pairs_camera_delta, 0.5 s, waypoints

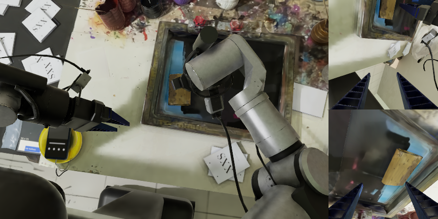R 94 -86 826, -3 10 99, -94 33 -6, 87. L -116 43 705, 75 23 63, 67 -30 -68, 56. Camera 875, -7 -20 -98

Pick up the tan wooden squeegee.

R: position x=-49 y=-12 z=+15 rotation rx=-8.5 ry=+9.6 rz=+20.3 grip=-1 | L: position x=+0 y=+0 z=+0 grip=-1
